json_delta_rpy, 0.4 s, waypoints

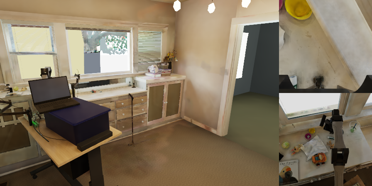R 507 -278 52, 45 12 -88, 65 -72 23, 46. Camera -2247 705 617, 64 -72 -27, -75 -67 0

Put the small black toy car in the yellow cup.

{"arm": {"position": {"x": -1.4, "y": 7.5, "z": -30.7}, "rotation": {"roll": 2.0, "pitch": 2.5, "yaw": -0.3}, "grip": 0.63}}
